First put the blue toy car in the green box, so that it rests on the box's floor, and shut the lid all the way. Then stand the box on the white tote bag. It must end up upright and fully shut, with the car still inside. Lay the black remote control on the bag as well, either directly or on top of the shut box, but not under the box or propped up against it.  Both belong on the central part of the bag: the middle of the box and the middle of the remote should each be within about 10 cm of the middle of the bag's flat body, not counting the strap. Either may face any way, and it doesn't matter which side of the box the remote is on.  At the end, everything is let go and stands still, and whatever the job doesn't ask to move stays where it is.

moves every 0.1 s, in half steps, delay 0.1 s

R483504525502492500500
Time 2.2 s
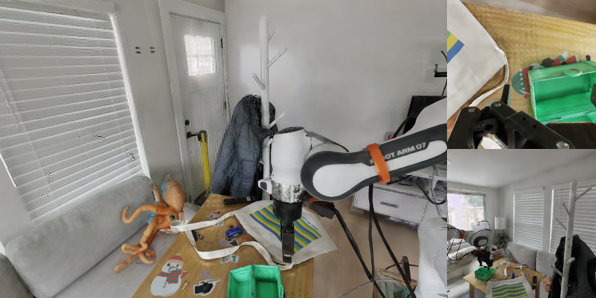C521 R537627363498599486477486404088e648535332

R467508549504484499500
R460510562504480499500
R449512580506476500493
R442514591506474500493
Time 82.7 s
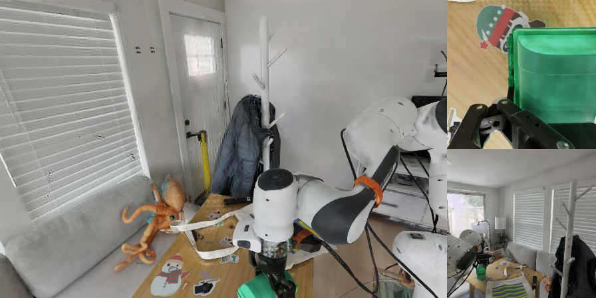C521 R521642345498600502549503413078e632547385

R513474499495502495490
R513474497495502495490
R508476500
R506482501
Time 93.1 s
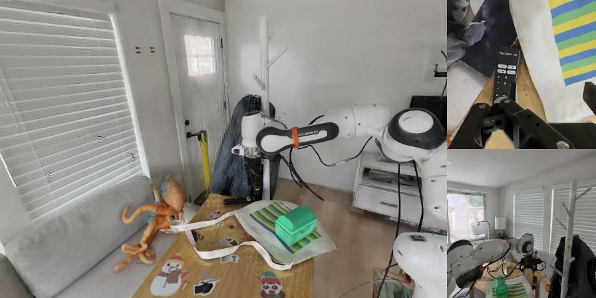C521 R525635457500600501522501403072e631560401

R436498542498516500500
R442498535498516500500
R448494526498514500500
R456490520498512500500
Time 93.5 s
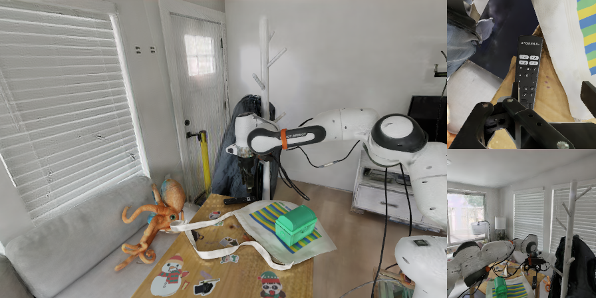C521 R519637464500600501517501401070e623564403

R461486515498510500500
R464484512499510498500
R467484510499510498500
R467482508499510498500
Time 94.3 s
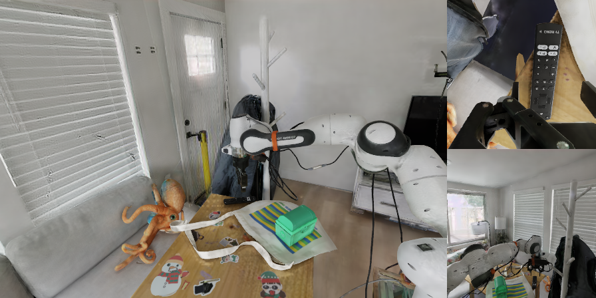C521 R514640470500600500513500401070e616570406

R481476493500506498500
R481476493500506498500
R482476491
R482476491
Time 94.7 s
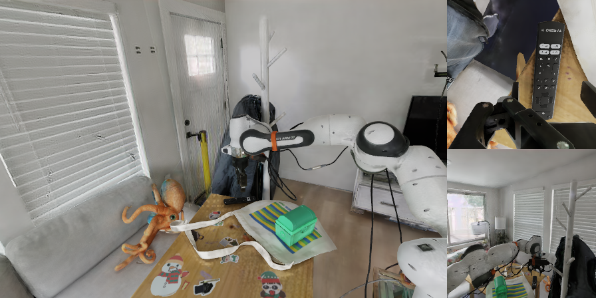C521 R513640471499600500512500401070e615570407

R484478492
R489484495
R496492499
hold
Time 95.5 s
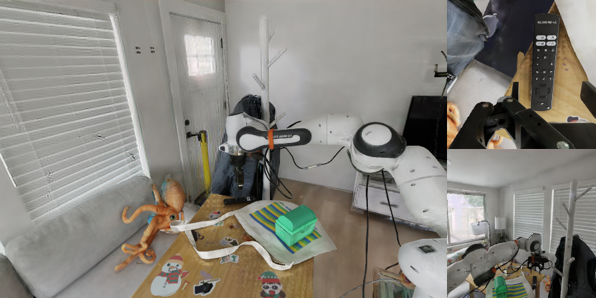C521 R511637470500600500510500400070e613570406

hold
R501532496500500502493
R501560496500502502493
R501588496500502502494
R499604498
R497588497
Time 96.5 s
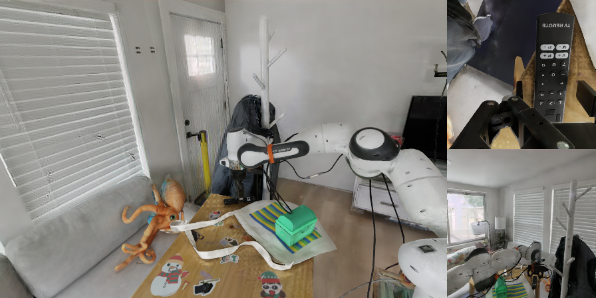C521 R511655469501600498509498400062e614576410

R500510500
R500506500503500503460
R498502500503500503460
R500502498501500502460
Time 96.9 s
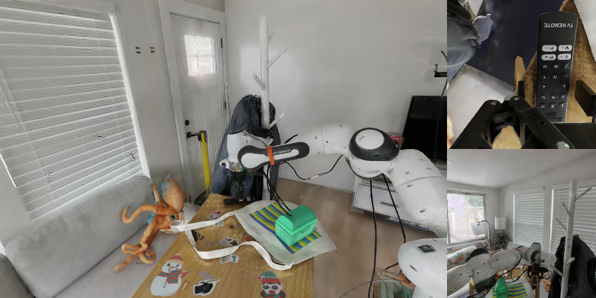C521 R511657469501600499509499400054e614576410

R502500499501500502460
R502498499502500500460
R502496499500500500463
R502498499500500498463
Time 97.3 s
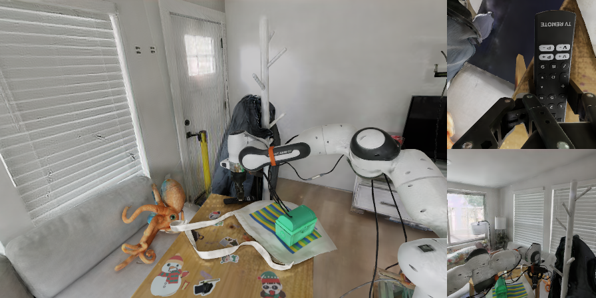C521 R511657469499600500509500400038e615576410

R502498499500500498463
R502498499
R502496499
R502496499
hold
R502474500
R502452500
R502426500
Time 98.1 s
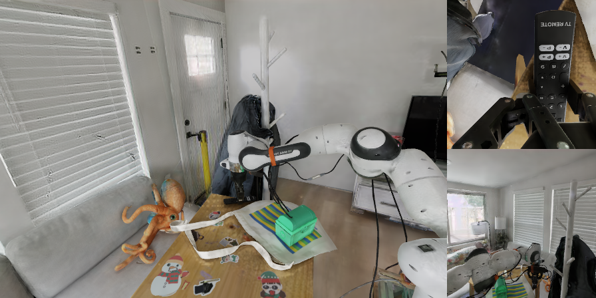C521 R511656469500600500509500400038e615575410

R502406499
R500424498
R499448496494500500490
R498476493491500502490
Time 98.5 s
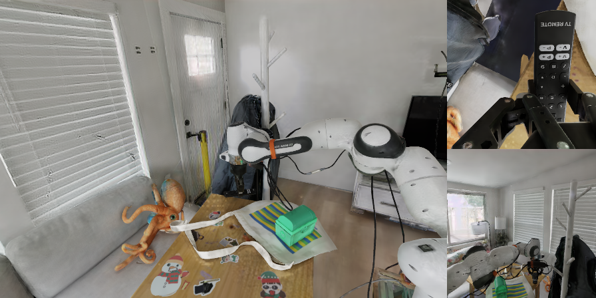C521 R511646470501600504508503400038e615572408

R496492493491498502490
R494496492491498504490
R494496492491498504490
R495496495491498502490
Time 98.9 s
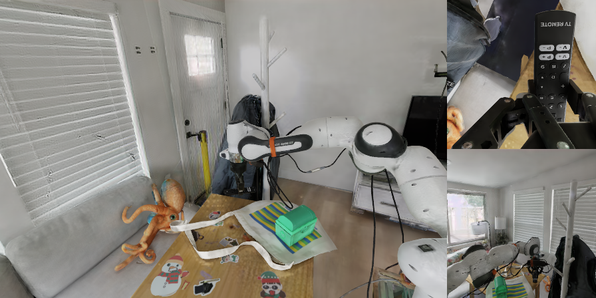C521 R512644470501600503508503400038e615571407

R497498497493498502490
R494500499
R492502500
R492504498
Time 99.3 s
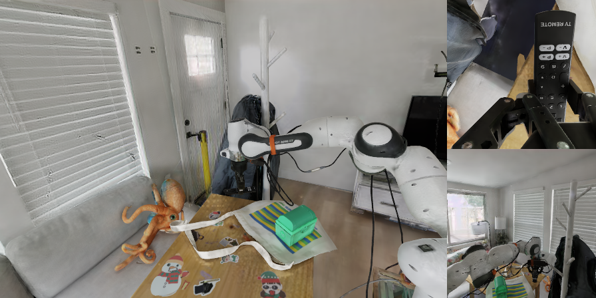C521 R512644469500600500508500400038e615571407

R492504498
R494502499
hold
hold
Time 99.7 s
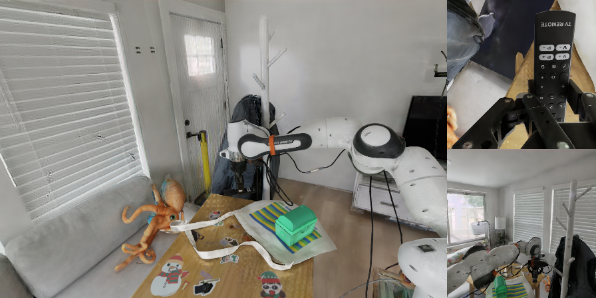C521 R511644469500600499509499400038e614572407

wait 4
R523492481502494499490
R545484462502488499490
R550484457502488499490
R571488448502482499490
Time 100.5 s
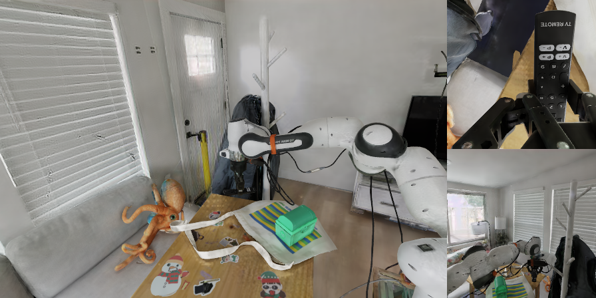C521 R511643467499600498511498401038e616571407

R583494441505476497490
R587498431505474497490
R591504426505472497490
R592508420505470497490
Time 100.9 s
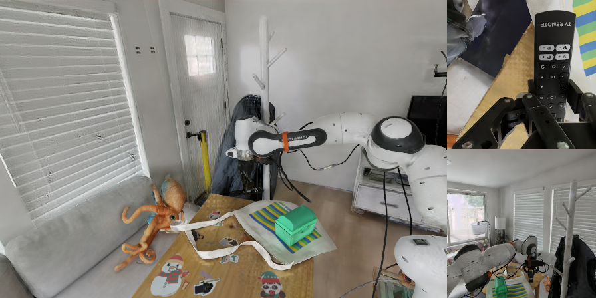C521 R520640460499600498522498403038e627567406

R590514420504470499490
R590518420504470499490
R591524418504470499490
R584526420504472499490
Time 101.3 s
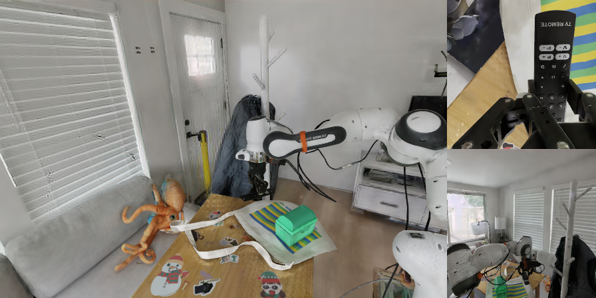C521 R531639450499600498537499407038e640562401

R576544426504476499490
R568562435502480499490
R554580450502486499490
R540590463504492499490
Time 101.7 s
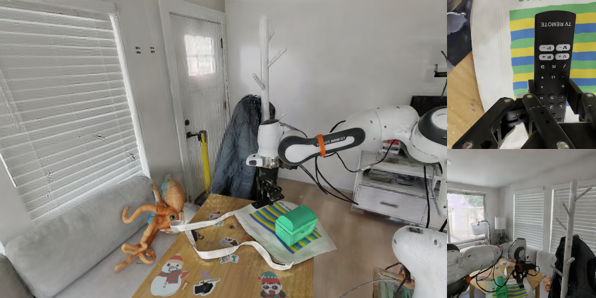C521 R540642441499600498547498412038e651560397

R527580476506494500490
R517570484
R513552489
R510536492
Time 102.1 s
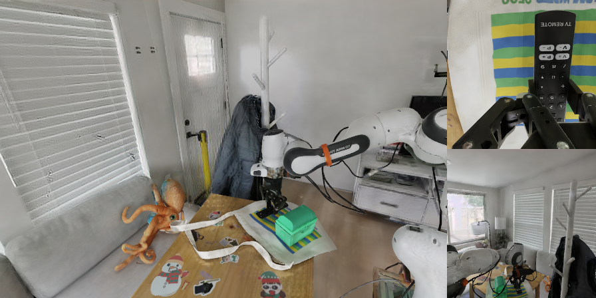C521 R543650438500600498550499414038e653560396

R507528496504502501517
R507524496504502501517
R509524496502502500517
R509524496502502500510
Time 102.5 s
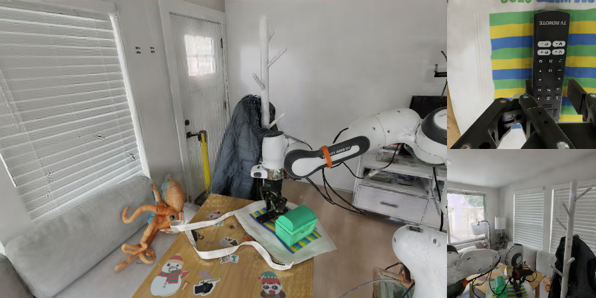C521 R543651438500600499551499414048e654560396

R509522496
R509516496
R507508498
R504502499
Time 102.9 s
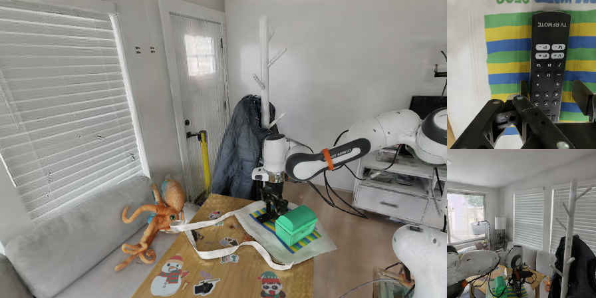C521 R544654437499600499550499414054e654560396

hold
R500496502
R500496502
hold
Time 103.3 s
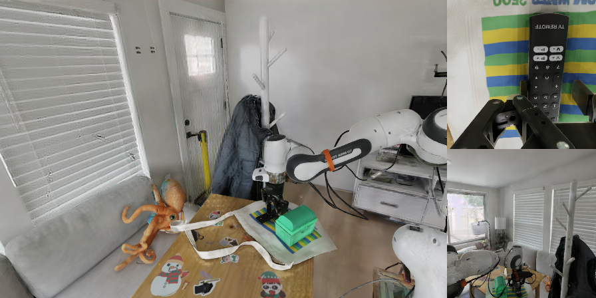C521 R545655437500600499550500413054e654560396

R498466500
R498436500
R499394498500500500505
R505362497499502498505
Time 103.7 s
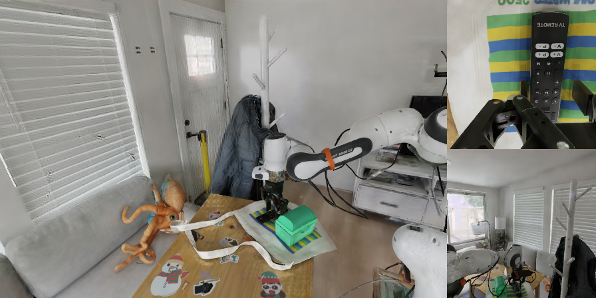C521 R544651438499600501550502413055e654559394

R505344495497500497510
R508340494495500497506
R508350494493496496509
R508362494493496496505
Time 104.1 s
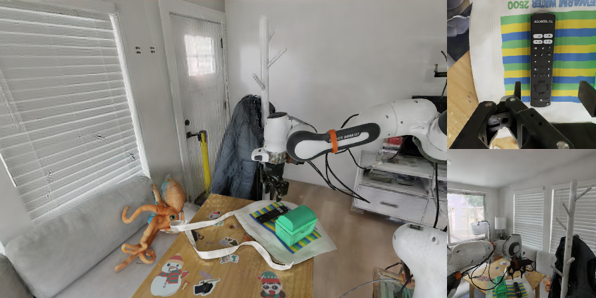C521 R544630438499600504548504412065e655555390

R508406494492496498505
R510444494492496498500
R510474492490494498500e492488490
R513488491490494498500e496492493
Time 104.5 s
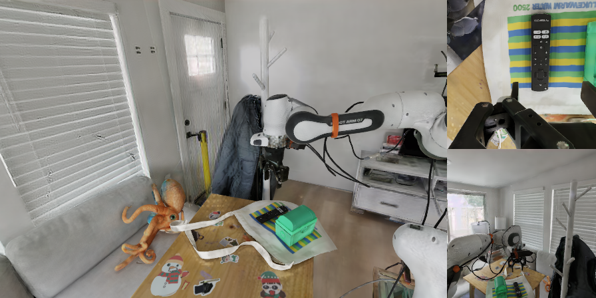C521 R543617439499600505548505412070e654552388

R513490491490494498500
R512490493490496498500
R510490494492496498500
R505492497
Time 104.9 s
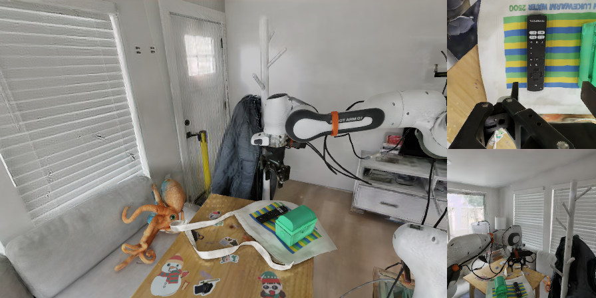C521 R544616438500600502549502413070e654552387

R502496500
R500498500
hold
hold
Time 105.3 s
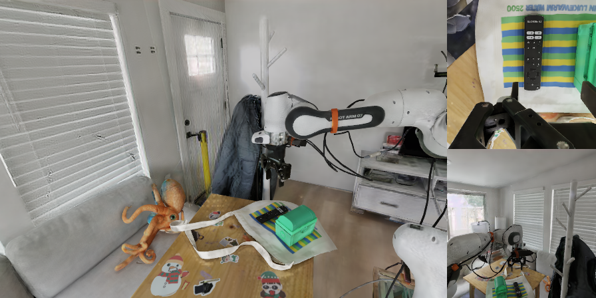C521 R545615437500600500550500413070e654552387

hold
hold
hold
hold
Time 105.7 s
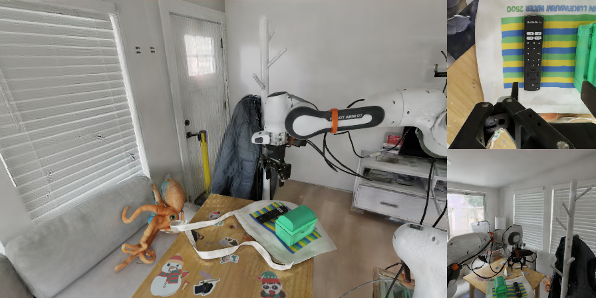C521 R545615438500600500550500413070e653551386

hold
hold
hold
hold
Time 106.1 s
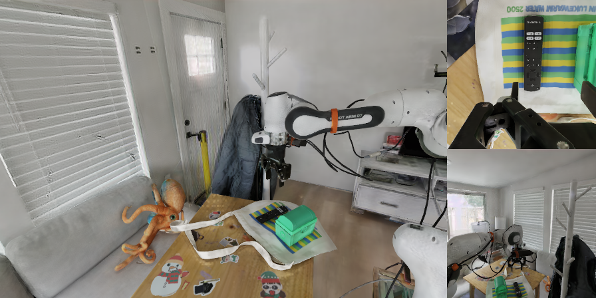C521 R545615438500600500550500413070e653551386

hold
hold
hold
hold
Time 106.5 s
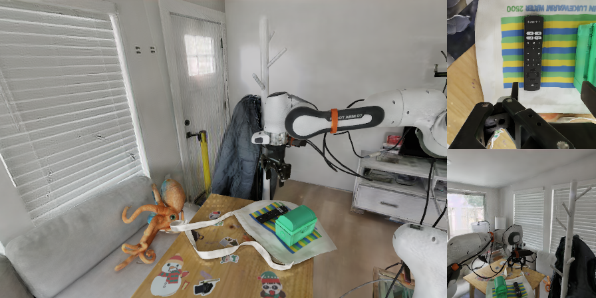C521 R545615437500600500550500413070e653551387

done
